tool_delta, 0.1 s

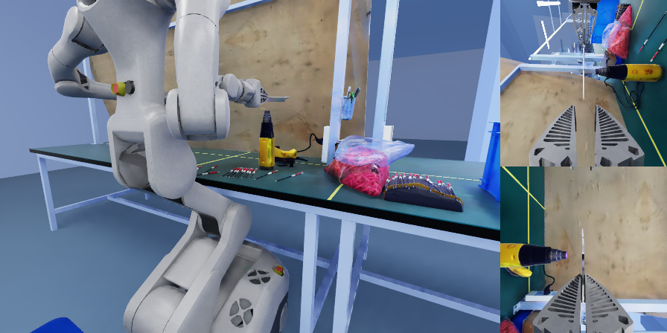R 64 -88 1048, 45 1 89, 1 -100 1, 5. L -147 -86 1222, 99 3 13, -3 100 -4, 41. Camera 253, 0 20 98, 100 0 0

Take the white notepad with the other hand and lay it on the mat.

R524503506499503500495 L499496502501501500499
